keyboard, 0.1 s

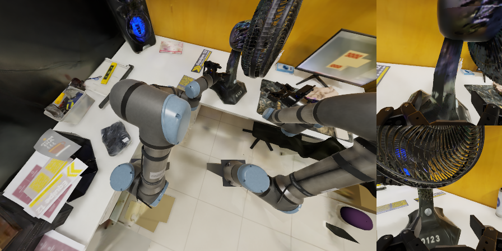R 512 546 442, -51 18 84, 85 0 52, 88. L 225 536 550, 68 26 69, 73 -30 -61, 88. Camera 762, 0 95 31, 100 0 0

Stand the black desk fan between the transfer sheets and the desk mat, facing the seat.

esc
